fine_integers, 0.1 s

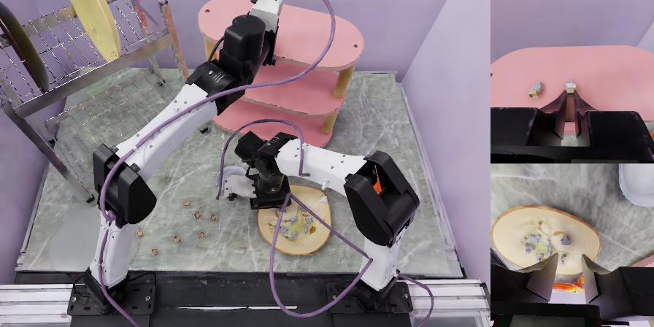R 245 -101 58, 2 2 -100, 99 13 2, 40. L 499 -59 378, 93 -34 -12, -35 -94 -2, 13. Camera -174 7 947, 51 -2 -86, -1 -100 1
24524,-10125,5843,-20690,-23634,-411,4036,49929,-5900,37816,21649,-4151,19217,1307

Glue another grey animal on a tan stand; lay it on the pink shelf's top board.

23566,-10421,5022,-20309,-23972,41,4126,50279,-4952,38284,21530,-3893,19309,748
